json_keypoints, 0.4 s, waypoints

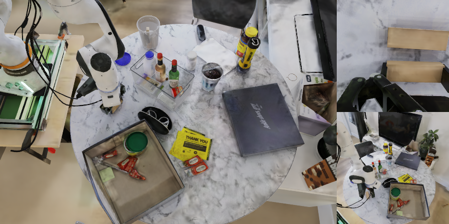R 345 -81 10, -7 5 -100, 52 86 0, 74. Camera 602 -595 974, -1 45 -89, 100 2 0
{"arm": {"points": [354.1, -87.2, 129.2, 321.2, -121.7, 9.4, 369.8, -41.1, 9.9]}}

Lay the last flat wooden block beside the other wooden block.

{"arm": {"points": [353.7, -86.1, 129.8, 317.4, -126.4, 10.0, 372.7, -34.3, 10.5]}}
